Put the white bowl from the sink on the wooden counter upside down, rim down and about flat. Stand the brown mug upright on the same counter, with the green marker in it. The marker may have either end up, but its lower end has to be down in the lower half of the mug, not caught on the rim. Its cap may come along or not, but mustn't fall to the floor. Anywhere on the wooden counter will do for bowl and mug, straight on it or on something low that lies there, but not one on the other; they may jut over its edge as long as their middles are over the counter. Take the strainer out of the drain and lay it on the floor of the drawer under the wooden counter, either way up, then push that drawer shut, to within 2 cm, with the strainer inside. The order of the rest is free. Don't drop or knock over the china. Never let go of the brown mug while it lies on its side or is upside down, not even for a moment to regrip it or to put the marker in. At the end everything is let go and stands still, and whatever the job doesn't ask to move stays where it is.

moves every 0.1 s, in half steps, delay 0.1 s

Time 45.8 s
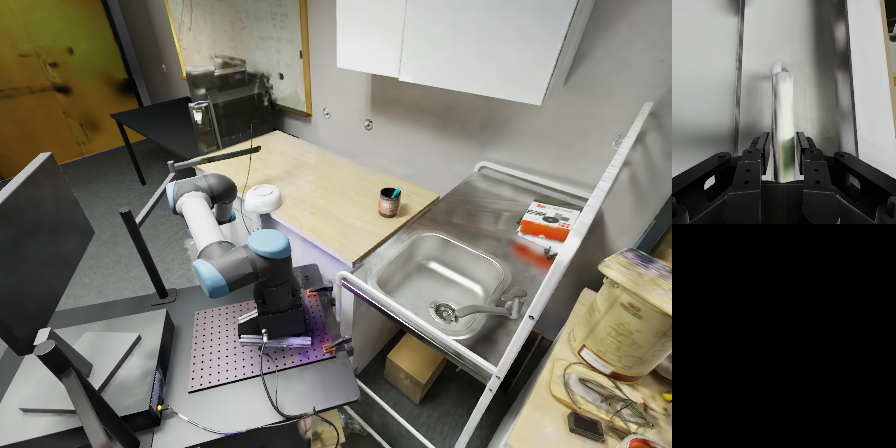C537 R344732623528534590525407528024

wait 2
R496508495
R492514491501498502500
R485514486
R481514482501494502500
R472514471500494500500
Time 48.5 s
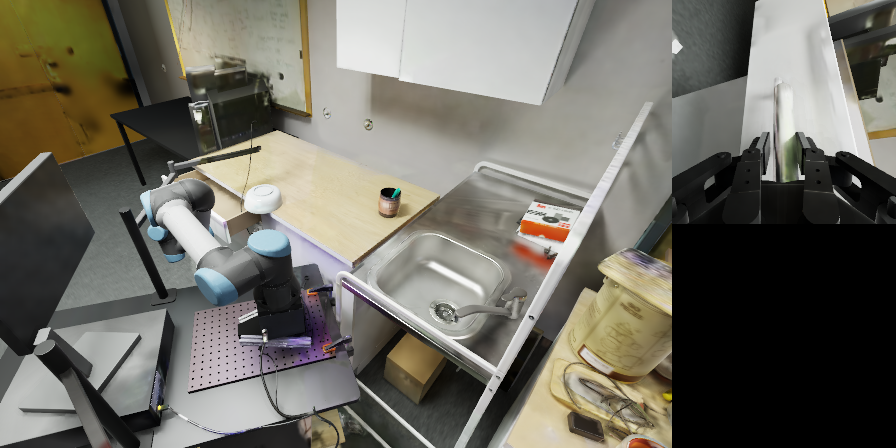C537 R310732588499527596526407526024

R495502491
R493500492499498498516
R495500494499498498516
R493500495500498500515
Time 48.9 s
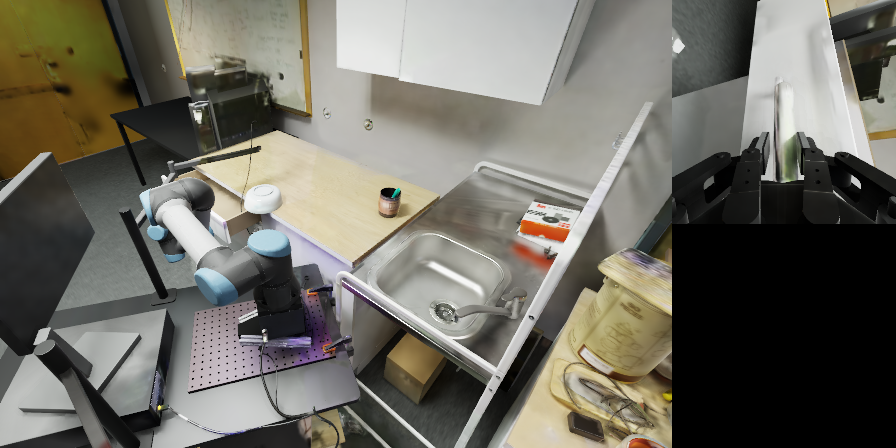C537 R310732588499528596526407527031

R493498495
R495496497
R495498497
R496498498
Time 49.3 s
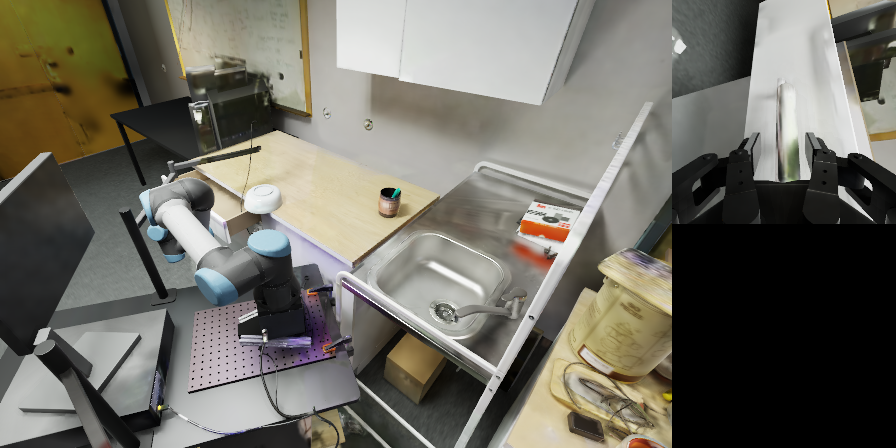C537 R310733587498528596525407528040

R497496500
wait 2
R482492495503492503500
R464486489502482506500
R482476455498480510500
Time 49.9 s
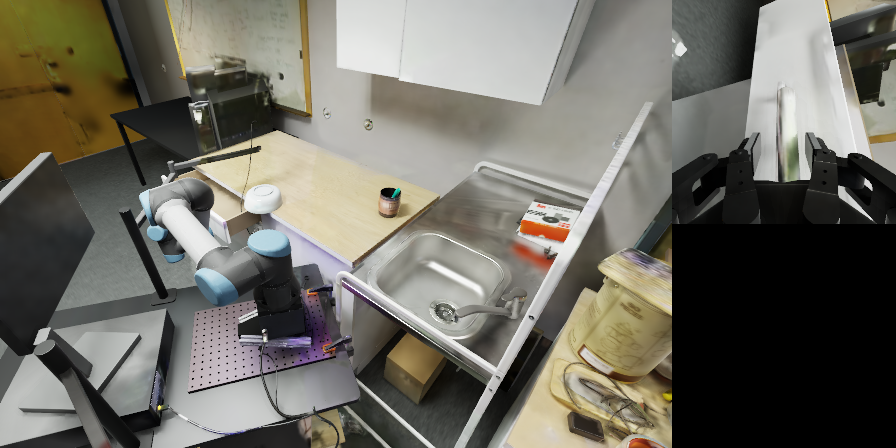C537 R308732586495527596526407528040

R512472423491486511500
R561468396484498509500
R582468393483504507500
R603468393483510505500
